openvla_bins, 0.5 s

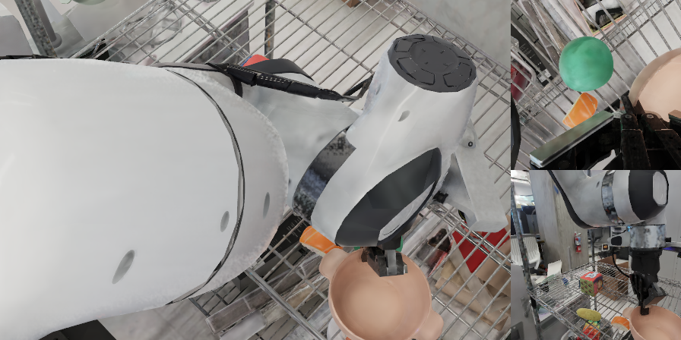R 141 100 779, 1 54 84, 10 84 -54, 4. Camera 837, 0 -46 -89

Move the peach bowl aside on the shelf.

128 141 150 127 128 125 0
